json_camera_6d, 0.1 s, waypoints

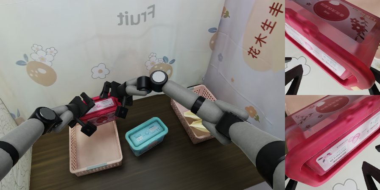R -139 18 814, -66 34 67, -75 -31 -59, 90. L -238 56 777, 18 -5 98, -70 69 16, 90. Camera 831, 0 -67 -75
{"right": {"position": [-0.139, 0.018, 0.814], "rotation": [-0.008, 0.890, -0.455, -0.751, -0.306, -0.585], "gripper": 0.090}, "left": {"position": [-0.238, 0.056, 0.777], "rotation": [0.686, 0.722, -0.093, -0.704, 0.691, 0.163], "gripper": 0.090}}

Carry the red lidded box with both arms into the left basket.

{"right": {"position": [-0.187, 0.035, 0.808], "rotation": [0.001, 0.892, -0.452, -0.732, -0.308, -0.608], "gripper": 0.089}, "left": {"position": [-0.267, 0.074, 0.774], "rotation": [0.687, 0.725, -0.048, -0.710, 0.683, 0.173], "gripper": 0.090}}
